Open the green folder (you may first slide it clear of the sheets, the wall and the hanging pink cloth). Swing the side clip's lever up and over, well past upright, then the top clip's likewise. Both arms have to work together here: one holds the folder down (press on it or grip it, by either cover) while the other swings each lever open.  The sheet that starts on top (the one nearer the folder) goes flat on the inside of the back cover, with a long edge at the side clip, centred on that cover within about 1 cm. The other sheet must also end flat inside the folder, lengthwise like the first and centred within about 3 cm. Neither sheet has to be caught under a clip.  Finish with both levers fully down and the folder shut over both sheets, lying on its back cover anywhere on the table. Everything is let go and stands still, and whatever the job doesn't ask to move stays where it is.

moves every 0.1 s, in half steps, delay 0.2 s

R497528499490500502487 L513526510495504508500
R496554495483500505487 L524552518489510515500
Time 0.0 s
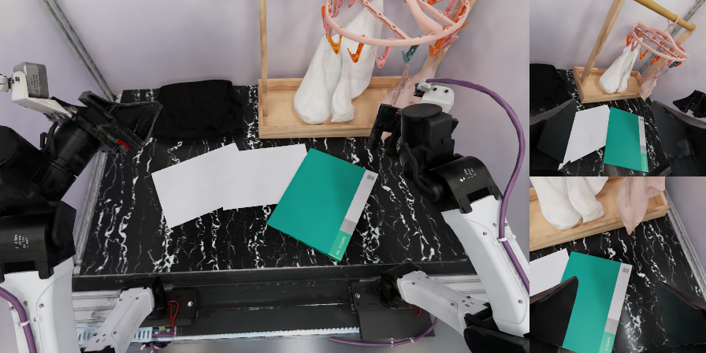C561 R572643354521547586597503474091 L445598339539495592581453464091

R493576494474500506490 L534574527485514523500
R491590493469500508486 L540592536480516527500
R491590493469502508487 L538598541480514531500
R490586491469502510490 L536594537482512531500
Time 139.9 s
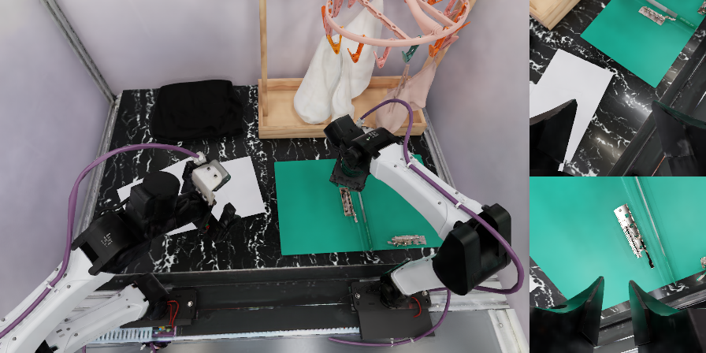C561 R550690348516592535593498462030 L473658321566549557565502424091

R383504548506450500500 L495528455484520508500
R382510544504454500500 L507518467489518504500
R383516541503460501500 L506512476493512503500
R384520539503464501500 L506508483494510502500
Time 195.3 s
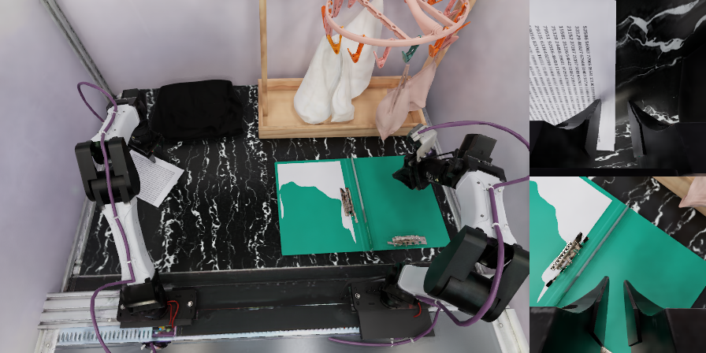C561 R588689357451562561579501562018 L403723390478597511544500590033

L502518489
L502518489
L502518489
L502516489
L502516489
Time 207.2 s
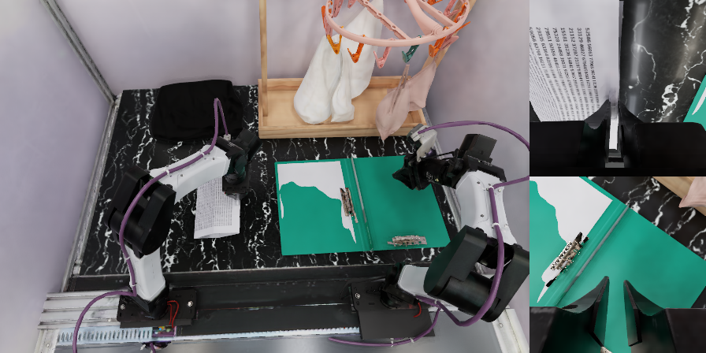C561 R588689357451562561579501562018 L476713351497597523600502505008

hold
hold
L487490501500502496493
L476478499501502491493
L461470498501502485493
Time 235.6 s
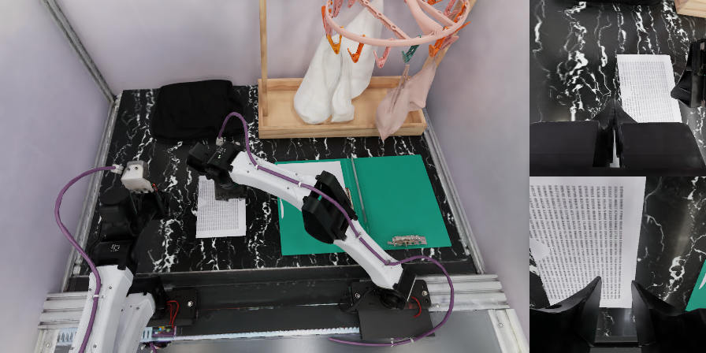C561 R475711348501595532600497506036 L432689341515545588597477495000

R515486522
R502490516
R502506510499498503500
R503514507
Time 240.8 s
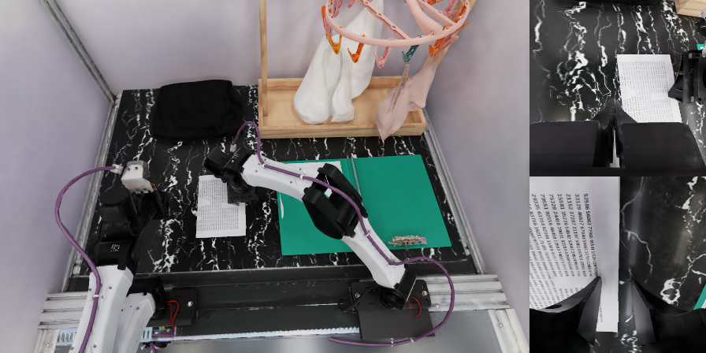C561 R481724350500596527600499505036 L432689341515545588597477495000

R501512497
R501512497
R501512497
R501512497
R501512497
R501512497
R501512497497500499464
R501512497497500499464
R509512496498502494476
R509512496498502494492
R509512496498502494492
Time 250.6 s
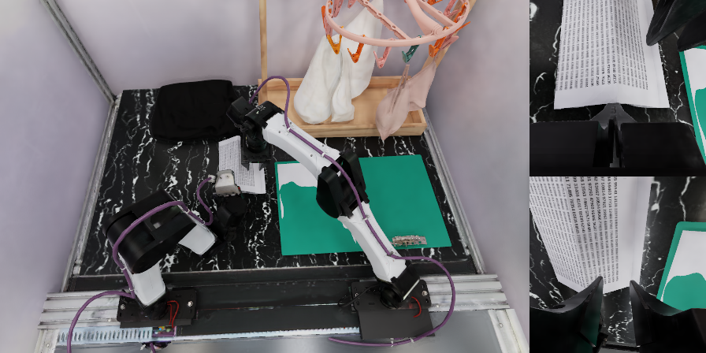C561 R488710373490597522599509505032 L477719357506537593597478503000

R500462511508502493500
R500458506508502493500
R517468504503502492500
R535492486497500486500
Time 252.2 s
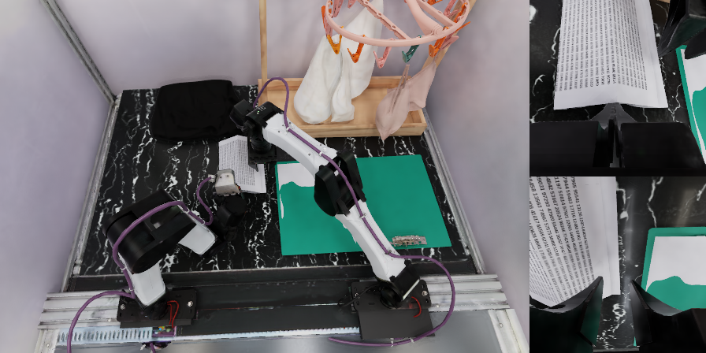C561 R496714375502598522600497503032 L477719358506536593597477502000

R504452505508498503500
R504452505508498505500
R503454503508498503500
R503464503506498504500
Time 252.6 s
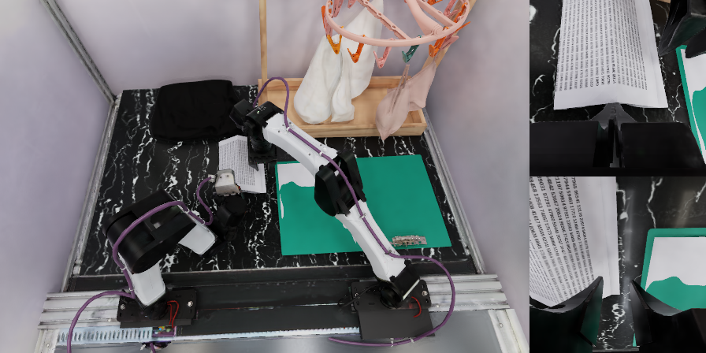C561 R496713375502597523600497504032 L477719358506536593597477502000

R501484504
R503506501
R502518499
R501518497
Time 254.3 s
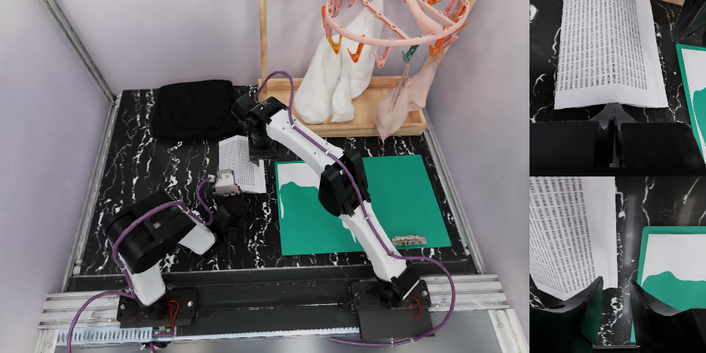C561 R496708376500597526600498505032 L477719357506536593597477503000

R500516532513500501493
R499524548520498501487
R501520553523498499492
R501508553524498501494
R503506542518500502500
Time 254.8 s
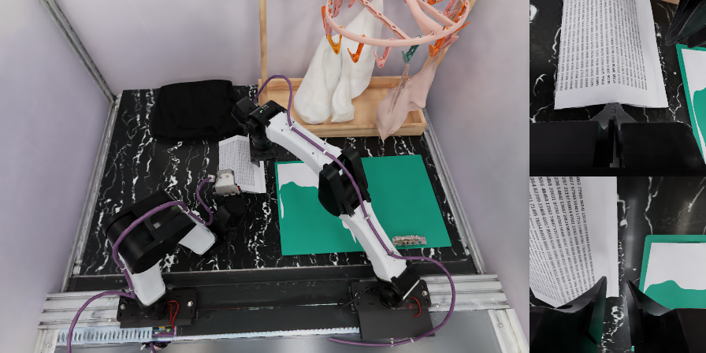C561 R496712378500596528600499505021 L477719357506536593597477503000

R503506529513500501500
R502504521509500501500
R503500514506500500500
R504500511
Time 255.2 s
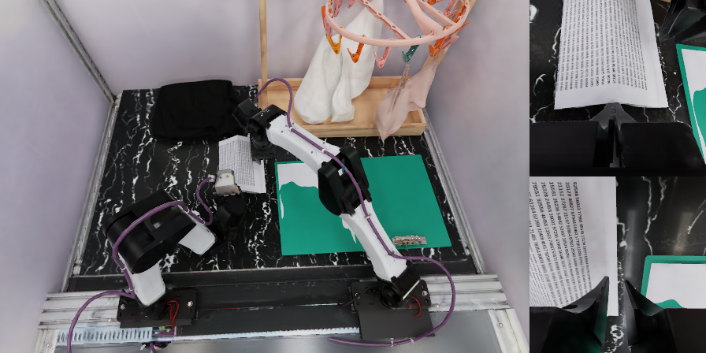C561 R496716383499594534600499505018 L477719357506536593597477503000

R506506510
R507512508
R507514508
R507510508
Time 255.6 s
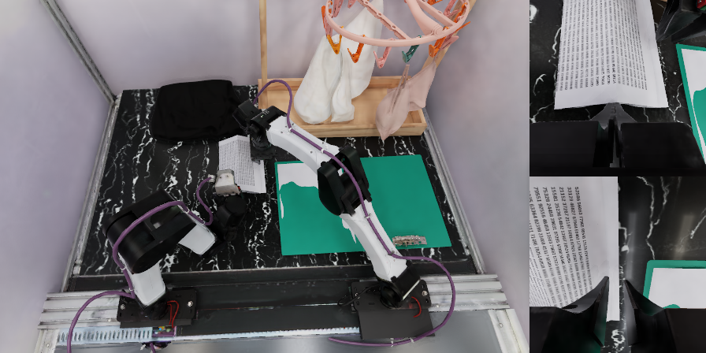C561 R495717383499594535600500505018 L477719357506536593597477503000

R505504509
R505500509
R507498508
R507498508
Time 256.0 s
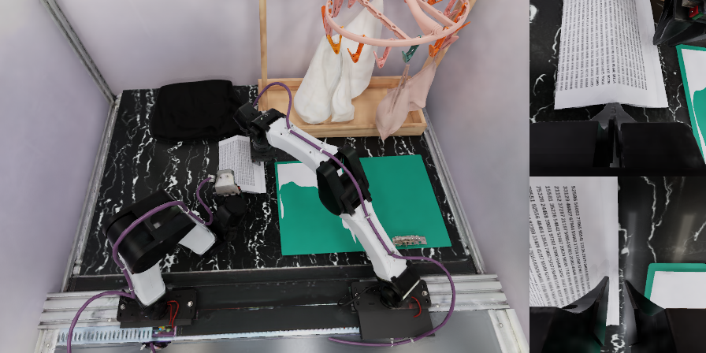C561 R495719383499594535600500505018 L477719357506536593597477503000

R509498507
R508498505
R506498504
R503496503
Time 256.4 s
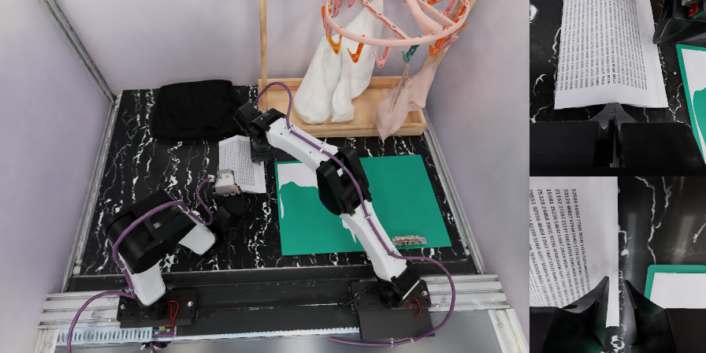C561 R495719384499594535600499505018 L477719357506536593597477503000

R501494502
R498494501
R498494501
R498494501
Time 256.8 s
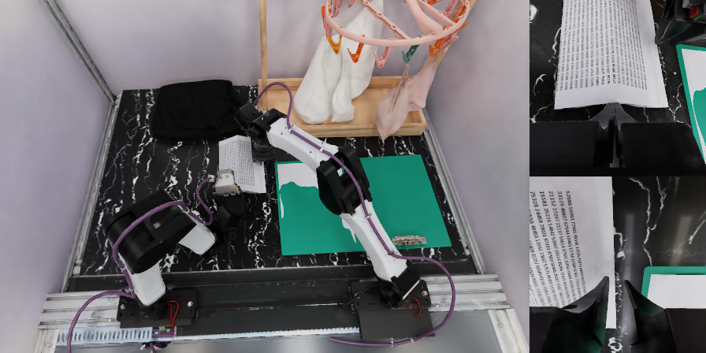C561 R496720384500593536600498505018 L477719357506536593597477503000

R498494501
R498494501
R498494501
R498494501
R498494501
R498504501
R498512501
R498516501
R499522498
R501524497
R501520497
R499520498
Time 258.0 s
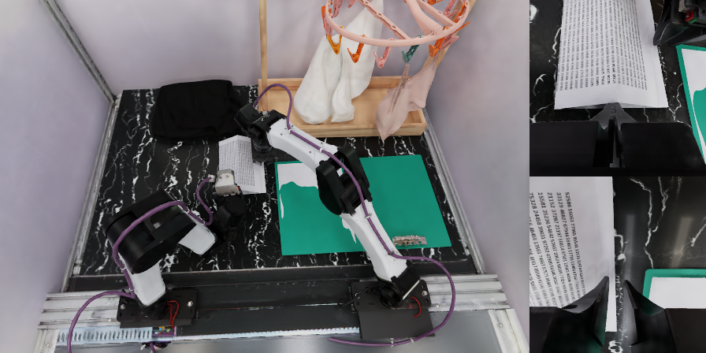C561 R496721384500593536600498505018 L477719357506536593597477503000

R497520499
R499516498
R499514498
R499514498
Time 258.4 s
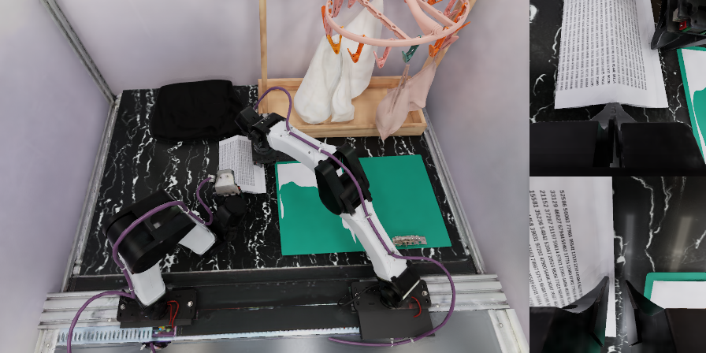C561 R496723384500593536600498505018 L477719357506536593597477503000

R499514498
R499514498
R499514498
R499514498
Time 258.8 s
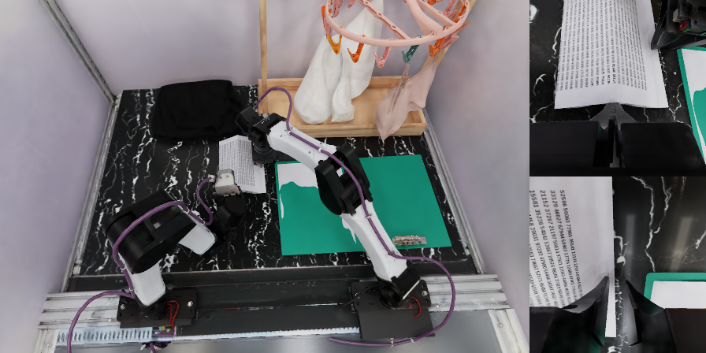C561 R496723384500593536600498505018 L477719357506536593597477503000

R499512498
R499512498
R499512498
R499512498
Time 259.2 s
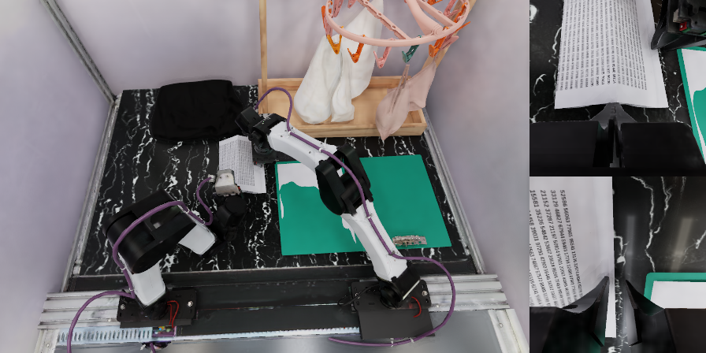C561 R496723384499593537600499505018 L477719357506536593597477503000

R499514498
R499512498
R499512498
R499512498497500499482
R499512498497500499482
R503512497497500497489
R505512496497500497492
R505512496497500497492
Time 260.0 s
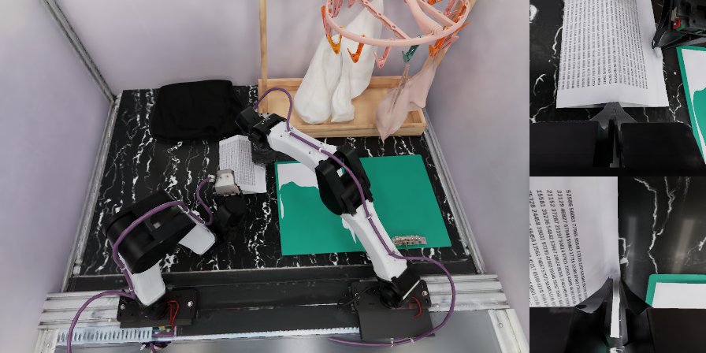C561 R496723384498593537600500505008 L477719357506536593597477503000

R505512496497500497492
R505512496
R505512496
R505512496
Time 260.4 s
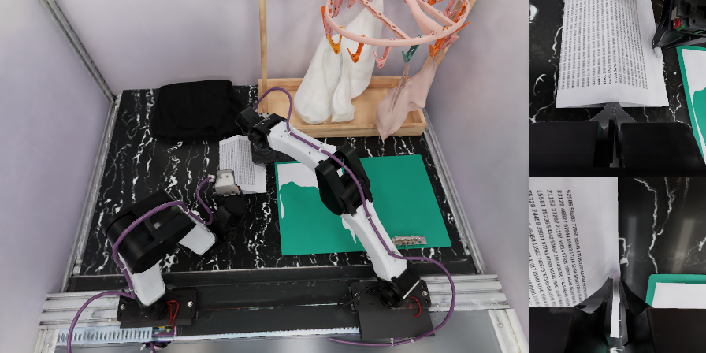C561 R496723384498593537600500505008 L477719357506536593597477503000

R505512496
R505510496
R505512496
R505510496
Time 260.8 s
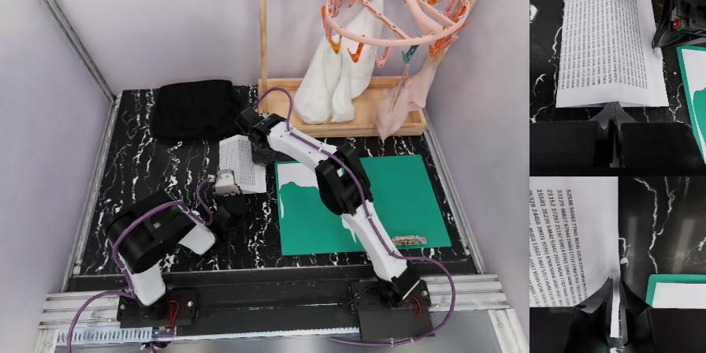C561 R496723384498593537600500505008 L477719357506536593597477503000

R505512496
R505510496
R505510496
R505510496
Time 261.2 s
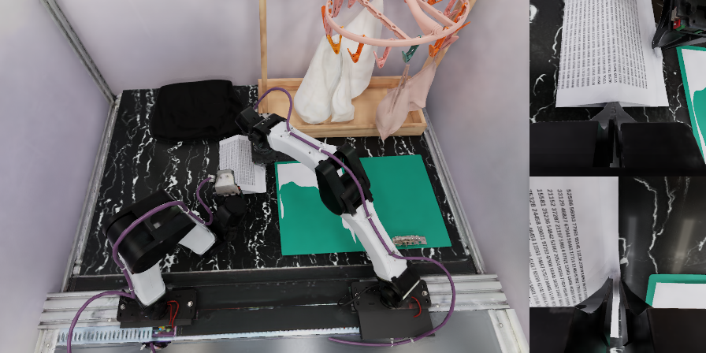C561 R496723384498593537600500505008 L477719357506536593597477503000

R505512496
R505510496
R505512496
R505512496
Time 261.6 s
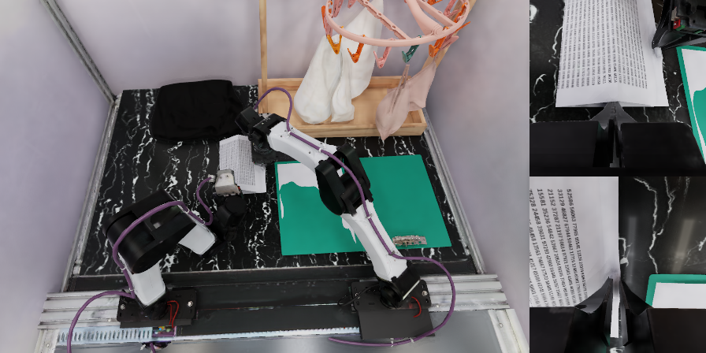C561 R496723384498593537600500505008 L477719357506536593597477503000

R505510496
R505510496
R505510496
R505510496
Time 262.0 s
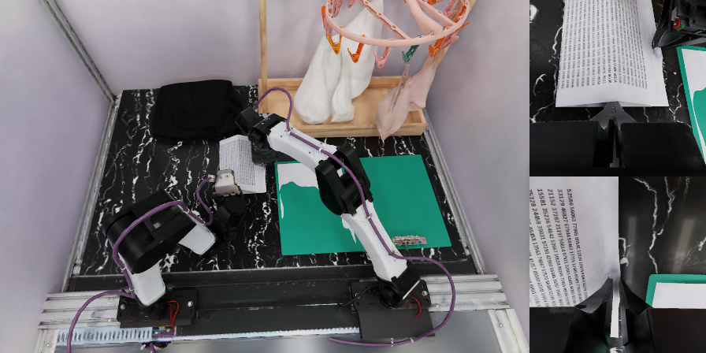C561 R496723384498593537600500505008 L477719357506536593597477503000

R505512496
R505512496
R505512496
R505512496
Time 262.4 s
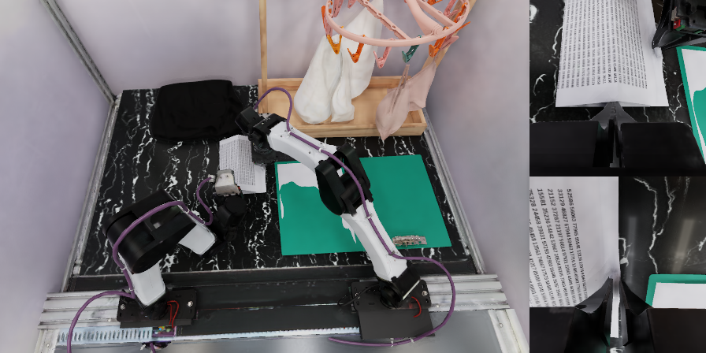C561 R496723384498593537600500505008 L477719357506536593597477503000

R505510496
R505510496
R505512496
R505510496
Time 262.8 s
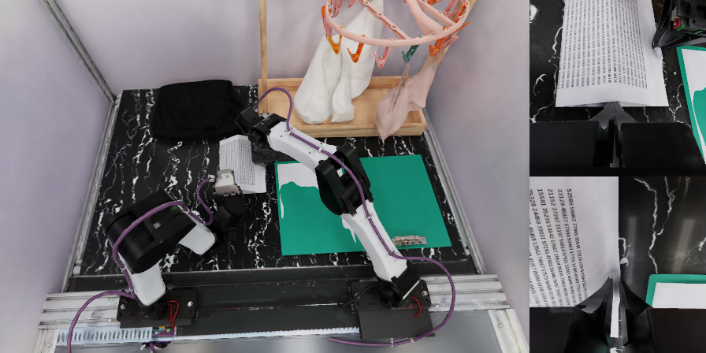C561 R496723384498593537600500505008 L477719357506536593597477503000

R505512496
R505512496
R505510496
R503500497 L500500506
R502486499 L500500511
R502482495 L499500515
R503478492 L503500518
R503478480 L504500516
R504478466 L501498514
R506480455 L499496515
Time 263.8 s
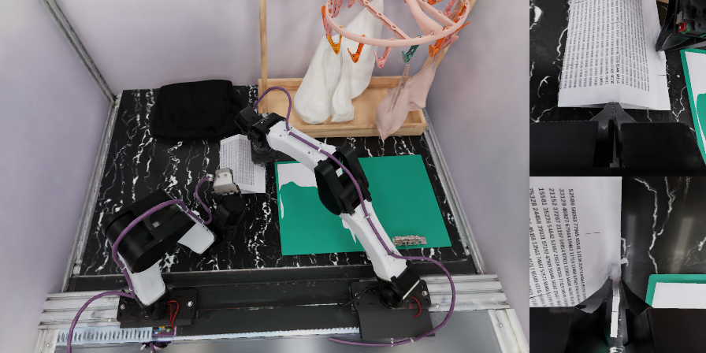C561 R496723385499593536600499505008 L475719358505536593597477504000

R509480447 L497494514
R506480450 L485486512504502500500
R505480451492496495492 L474476510509502501500
R503482452490494495492 L455468507511502500500
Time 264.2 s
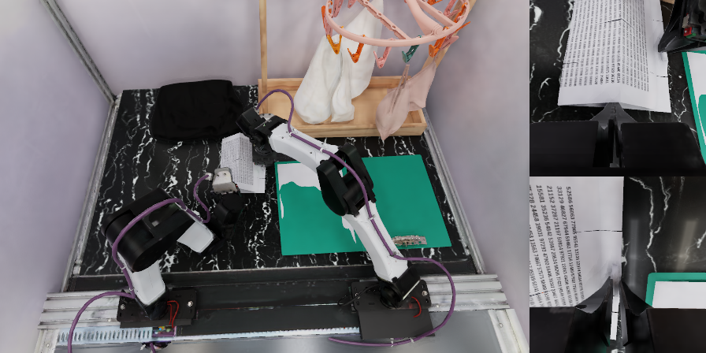C561 R496723384498592540600501502008 L475719359506537593597477503000

R503482452490492495492 L442460505514500499500
R503482454490492495492 L445454507511500496500
R503482454490492495492 L447454508509500495500
R502482456490494495492 L445464507502498495500
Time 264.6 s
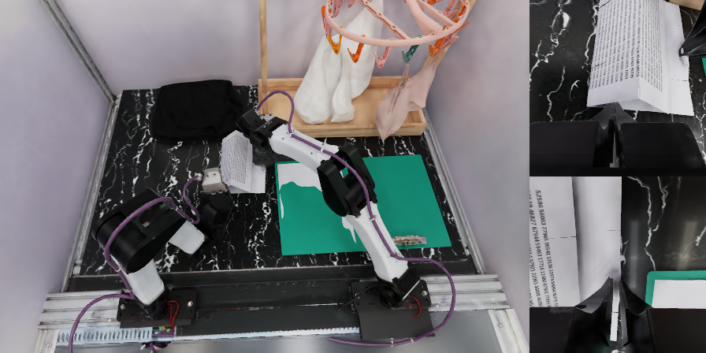C561 R496723384498591541600501502008 L465719359502536593598479506000

R501482470492494497492 L438480501497498497500
R499482487 L429502493489496500500
R498482501 L423516489484498502500
R496482512505502507492 L422520487481498501500
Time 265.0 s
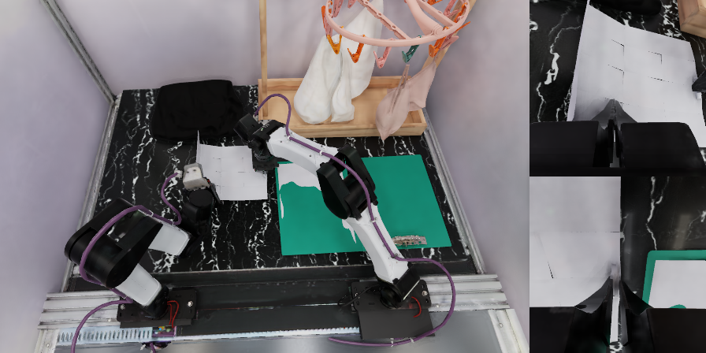C561 R497723377501594535600497505008 L454713360497533594596476512000

R494482517507502506492 L425518489483500500500
R493482520507502508492 L453512490487504499500
R492484523509502507492 L459506484486508501500
R492484523509502507492 L460496479486510501500
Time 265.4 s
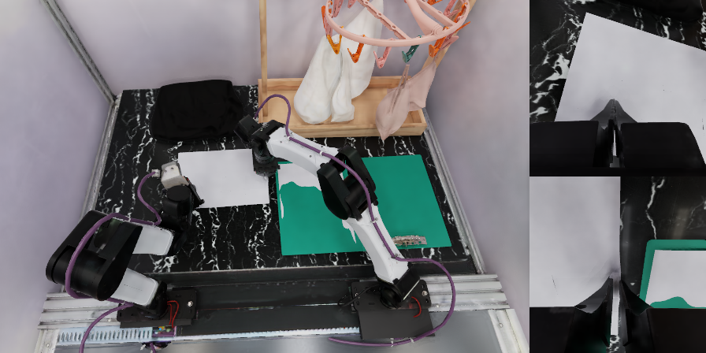C561 R498723375502595532600496506008 L439714360489539591595476522000

R489484521509502507492 L458478469484512504500
R490488519508502505492 L457466461481514507500
R495494515505502502492 L480458448478522511500
R498498511 L495452442473530513500
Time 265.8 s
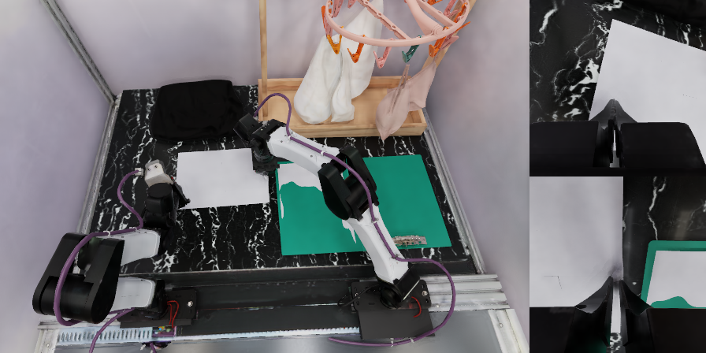C561 R497722376500594534600498506008 L429711358486543589594478525000

R499498509 L507468457476528511500
R499498509 L511462457476530511514
R498498507 L515470451474532510514
R500500506 L516464449476532509513
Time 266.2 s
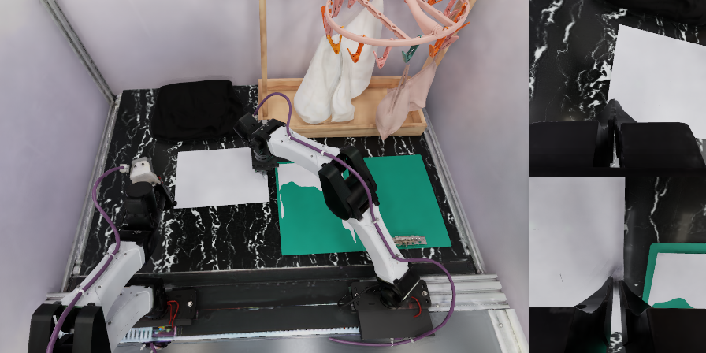C561 R496721376499594535600499506008 L425701352490545589597483520000

R503506501 L516446459484532508515
R504508500 L521454466486530508514
R504508499 L520470469485528506510
R504508499 L520478473486524503500
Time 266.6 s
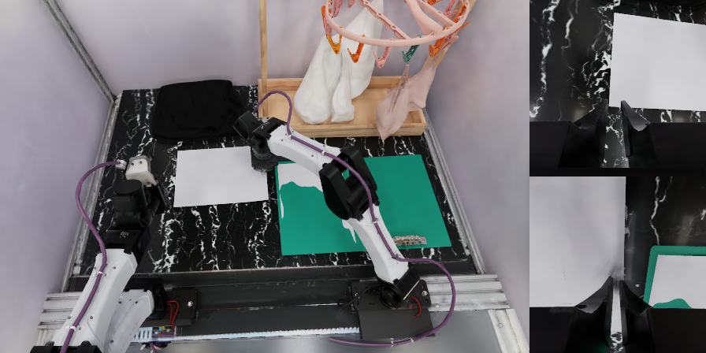C561 R496720377498593536600499506008 L425694346496551586599489511022

R505510496 L517476478492520501500
R505512496 L516472485496518501500
R504512494 L515468490498516501500
R504510494 L514466492498516501500
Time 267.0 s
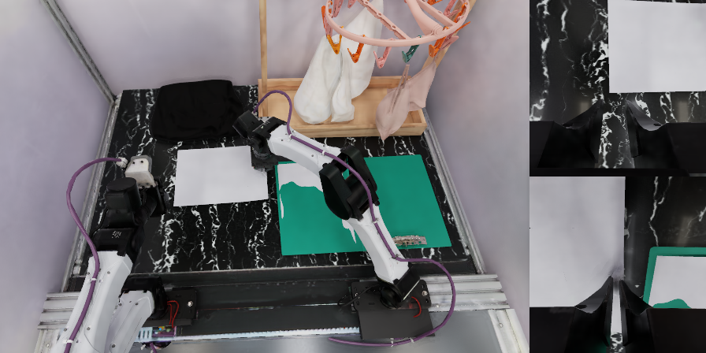C561 R496720378499593537600499506008 L426692342501557582600492504027

R504510494 L514464492500516500500
R504510494 L513466495502514499500
R504510494 L514474497502512499500
R503510497 L513478501502510499500
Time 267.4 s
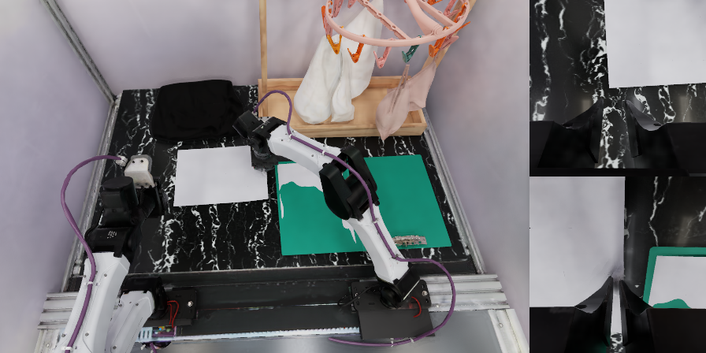C561 R496720378499593537600499506008 L426690340503559581600493501027

R503510497 L512478504504510499500
R503508497 L513478506504510499500
L512476508506508498500
L511478506506508498500
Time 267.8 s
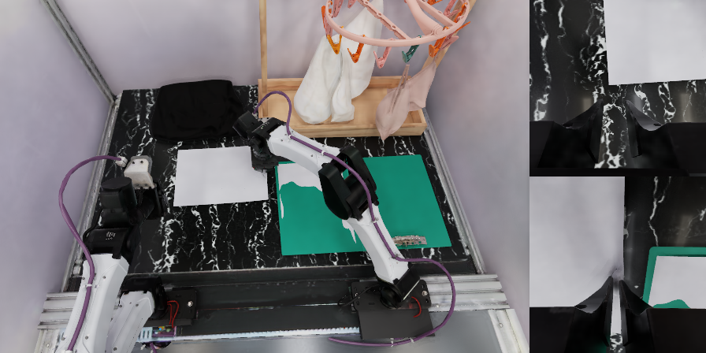C561 R496721377500593536600498506008 L427690339504560580600494499027

L508486505504506499500
L505496502
hold
hold
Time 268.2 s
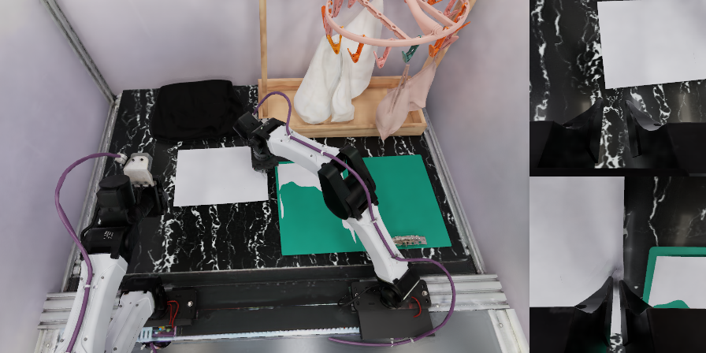C561 R496721377500593536600498506008 L428687340508558581600493496027

hold
hold
R499476496 L515490488500510500507
R496454495 L529478476501520502507
R495432491501498502492 L545470465501530502513
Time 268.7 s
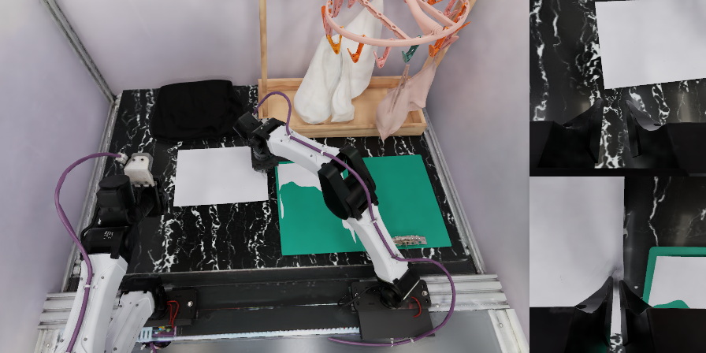C561 R496721377500594535600498506008 L428687340509558581600493495028

R488408492503496503492 L552464458501536504508
R489398487504492505492 L562470455499540503513
R491390482506488504492 L560478451495542504508
R492382475507482506492 L560482451495542504513
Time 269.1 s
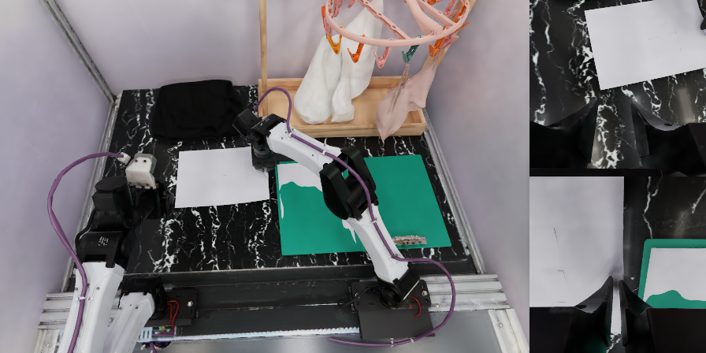C561 R497717376502594534600496505008 L433681336517555582598495483042

R490374469507478508492 L558484450493542505508
R486368465509474507492 L560482449495542504513
R485368461510470509492 L557478448495542504508
R486370452507464508492 L557476448497540503513
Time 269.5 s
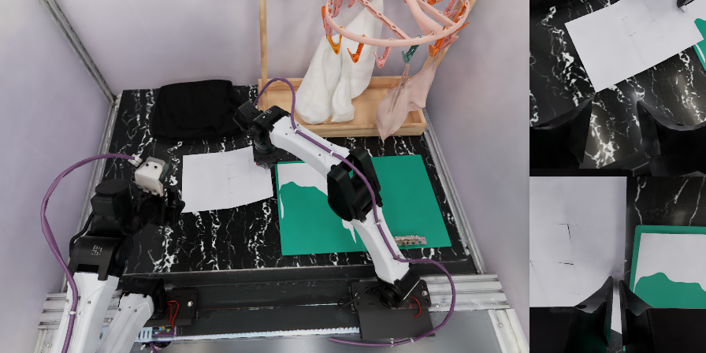C561 R499707374501594534600495509008 L441675331532555577593497464056

R492374445507460506492 L555478448495540504508
R496374441506456504492 L555478448495540504513
R498374439506452504492 L553480449495538504508
R496398452505462507492 L537490462494528502506
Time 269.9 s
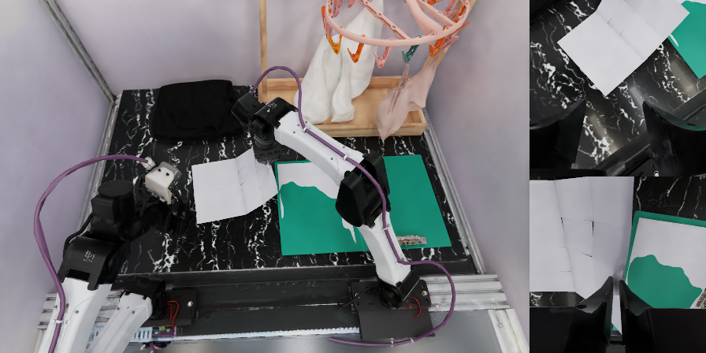C561 R499694369497593536598495520008 L450670325546555570584499446070

R497400449507460506492 L536494465495528504508
R502400445506458504492 L537494464493528505507
R501416452506462504492 L533494470493524505505
R504408445508458505492 L538488466495526504508
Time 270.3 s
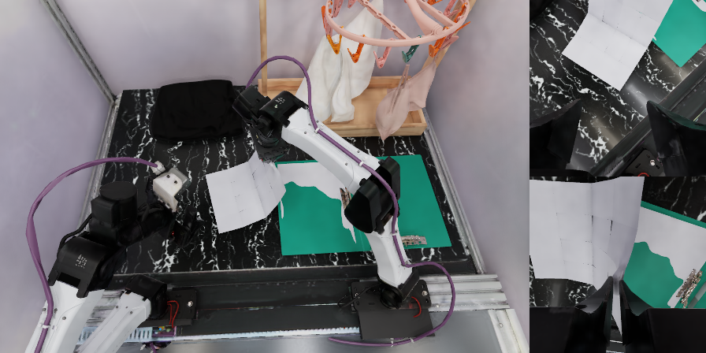C561 R501682364493593536594494535008 L456666319555555563575500434081

R509402441510454505492 L534488467495526504508
R508416448508460505492 L530494471495522504506
R514418441510454503492 L517500483495514504500
R518424437509450501492 L505510492495506504500
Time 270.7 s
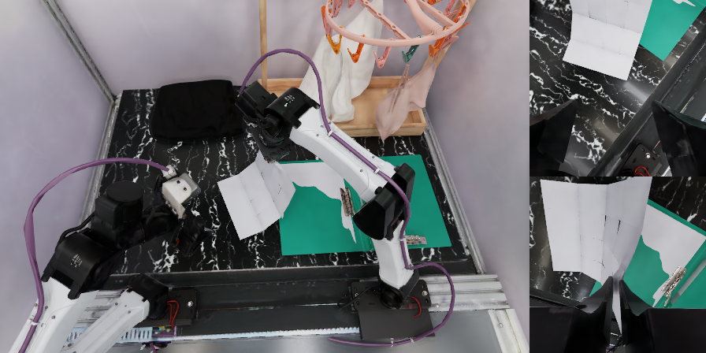C561 R503672358488592537587492548008 L462662315564555554565500424090

R515442445506456500492 L502512495495502504500
R520438436508452499492 L502510495
R523436433510448498492 L503510497
R518452441507456497492 L501510497
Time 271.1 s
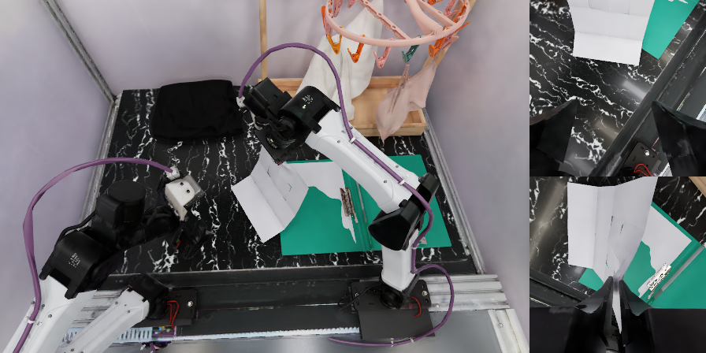C561 R506663352482590539578489562008 L463661313565555552562501421091

R522450436510452498492 L500508500
R528452433512448498492 L500506500
R537458423512440493492 L500506500
R539452418515434494492 L498504501
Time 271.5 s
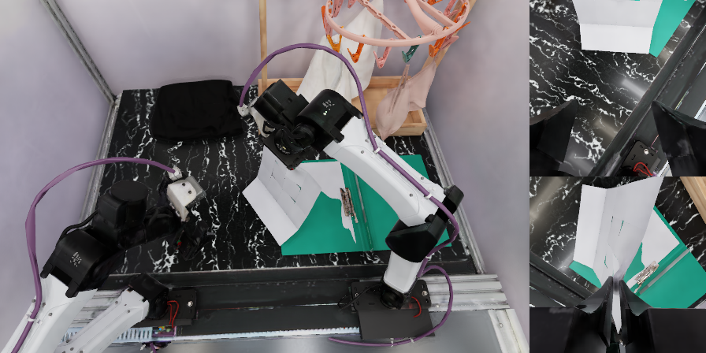C561 R510656345478589539565484574008 L463662313565557550561500421091

R541456418515434494492
R542464419515434494492
R538476421514436492492
R535484424514440492492
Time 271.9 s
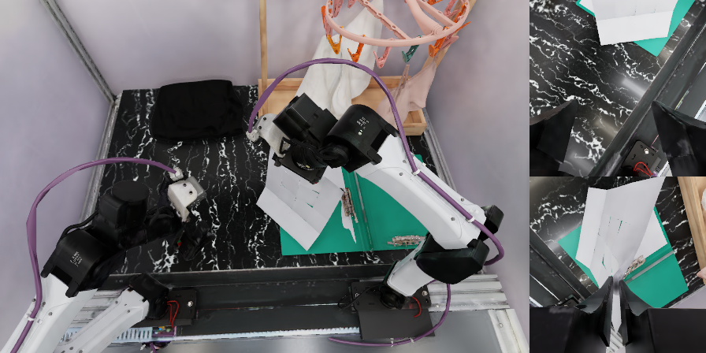C561 R518650335472588539544476586008 L463662313565557550561501421091

R517492444510454494492
R513496450509458496492
R509500458509464496492
R510504455509464496492
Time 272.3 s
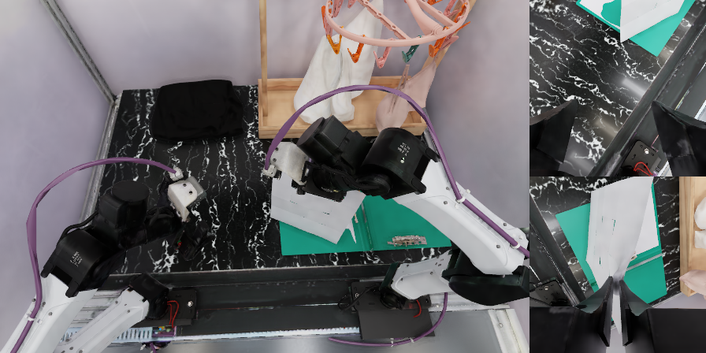C561 R525647325467587538522468592008 L463662313565557550561501421091

R504498466509472501492
R504494471508476503492
R502494478507478502492
R499498477506480500492
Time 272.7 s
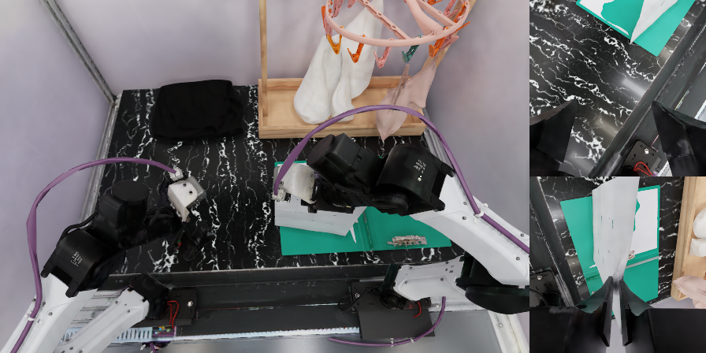C561 R528648319465586536510465593008 L463662313565557550561501421091

R498498479506480500492
R500498478506482500492
R505498479506482500492
R505498479506482500492
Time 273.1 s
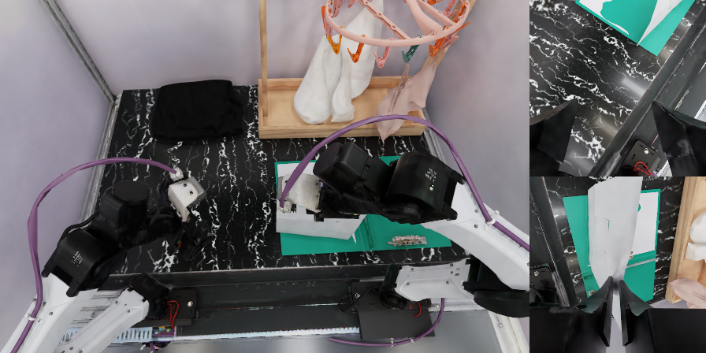C561 R529648316463586535503463593008 L463663313565557550561500421091

R502498482506484500492
R499498487504488500492
R495500491503490501492
R493500494503492501492
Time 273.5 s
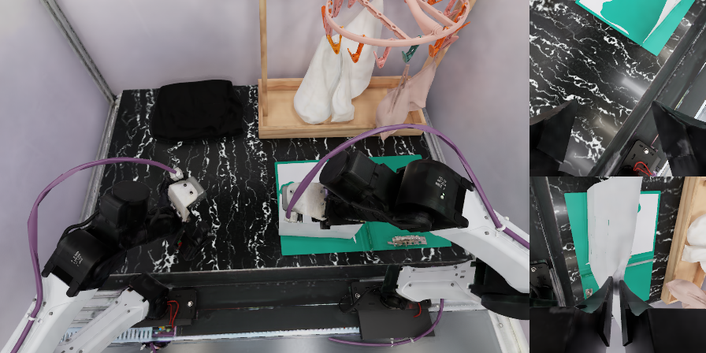C561 R531648314462585536499461592008 L463663313565557550561500421091

R493500494501492502492
R493498494501492502492
R492498495501492502492
R492498495501494502492
